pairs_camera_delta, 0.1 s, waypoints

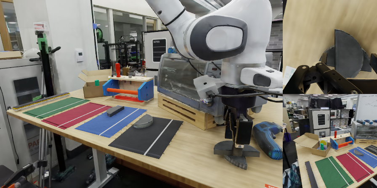R 238 134 471, 3 96 28, 22 -28 94, 72. Camera 305, -5 -96 -28

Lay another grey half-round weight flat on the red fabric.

position x=+5 y=+4 z=+0 rotation rx=-0.2 ry=+0.2 rz=-1.3 grip=-1
